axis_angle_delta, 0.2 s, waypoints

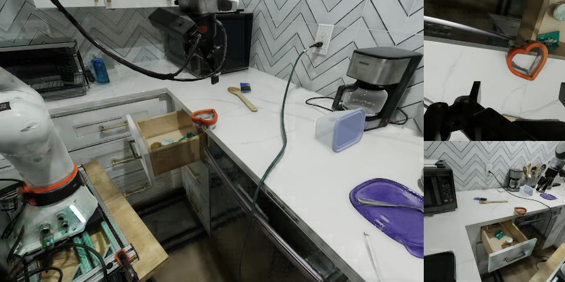R 425 -148 218, 19 16 -97, 4 98 17, 88. Camera 37 -609 404, 55 62 -56, 74 -67 -1

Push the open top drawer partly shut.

position: -0.8 3.2 -2.1; rotation: -0.43 0.30 -0.85 1.9; gripper: 8.0
